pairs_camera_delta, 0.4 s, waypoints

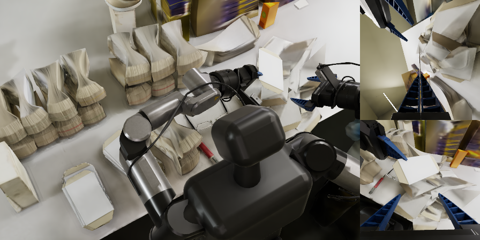R 414 -103 1721, -65 -16 74, 62 -68 39, 101. L 267 -153 1723, 74 -19 64, -47 53 70, 2. Camera 1667, 0 -45 -89

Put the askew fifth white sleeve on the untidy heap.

L: position x=+7 y=+8 z=+19 rotation rx=+0.6 ry=+0.3 rz=+0.3 grip=-2
